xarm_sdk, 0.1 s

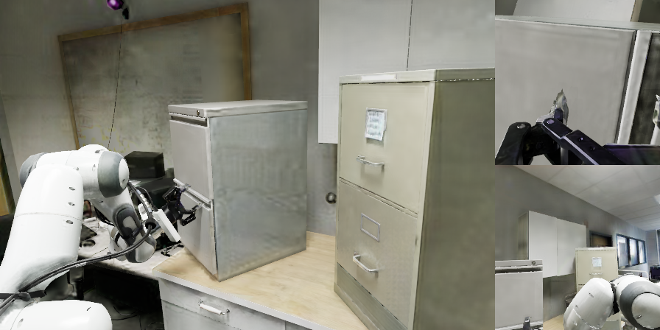R 704 271 354, 84 -35 42, 37 -20 -91, 84. Camera -179 -560 753, 81 54 -24, 55 -84 -4
arm.set_servo_cartesian([703.7, 271.3, 354.2, -65.1, -2.2, -113.6])
arm.set_gripper_position(850)

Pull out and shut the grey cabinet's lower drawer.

arm.set_servo_cartesian([717.6, 262.6, 332.6, -67.3, -1.9, -113.4])
